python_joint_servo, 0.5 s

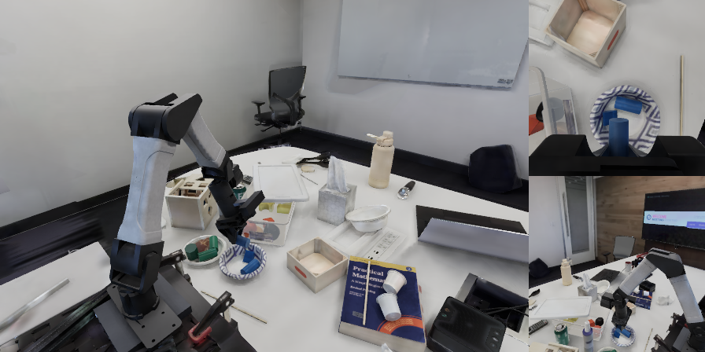R joints 22 120 63 -32 23 96, 330 106 103, 17 -36 -92, -95 -29 -6, 26. Camera -105 -469 663, 63 63 -44, 69 -72 -4
arm.servo_j([0.387, 2.089, 1.106, -0.566, 0.403, 1.670])
arm.gripper.move(0.026)

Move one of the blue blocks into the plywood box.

arm.servo_j([0.172, 2.062, 1.278, -0.663, 0.376, 1.441])
arm.gripper.move(0.015)
